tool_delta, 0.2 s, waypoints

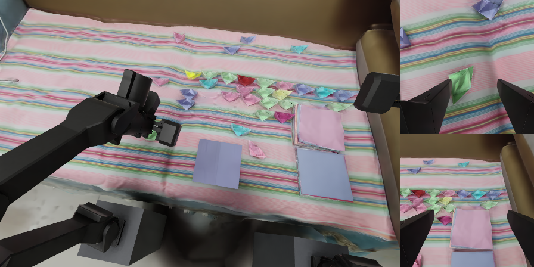R 368 312 239, 11 64 76, 99 2 -16, 86. L -134 518 265, 15 90 40, 94 0 -35, 54. Camera 600, 0 91 42, 100 0 0

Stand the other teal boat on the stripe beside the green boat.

R500500500 L541554510489498525499
